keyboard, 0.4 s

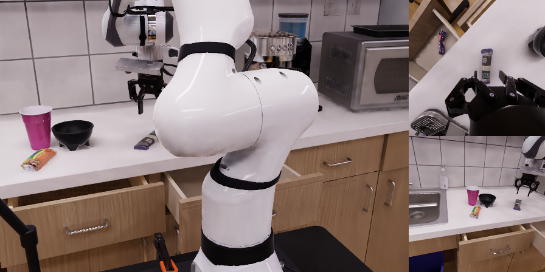R -162 382 1227, -3 100 2, -95 -4 31, 66. Camera 666, 0 35 94, 100 0 0

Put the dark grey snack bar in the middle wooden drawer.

> d1 f13 s1
